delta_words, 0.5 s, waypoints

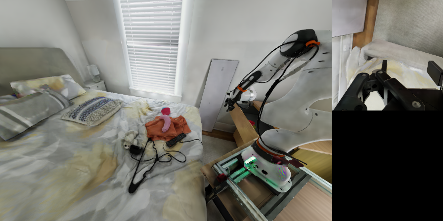R 666 548 877, 0 96 28, -7 28 -96, 70. Camera 693, 2 56 83, 100 -3 0

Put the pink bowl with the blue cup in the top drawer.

R left 208 up 8 away 3 tipaway 1 ccw 7 tipright 1 open 1
